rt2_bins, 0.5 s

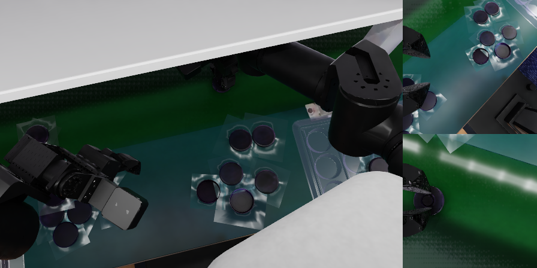R 565 -88 24, 1 0 -100, 94 35 1, 24. L 301 181 209, 0 -26 -97, -70 69 -19, 40. Camera 158 66 888, 29 -7 -95, -23 -97 0

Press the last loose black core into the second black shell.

0 127 128 137 128 126 128 218 128 128 128 128 128 128 148
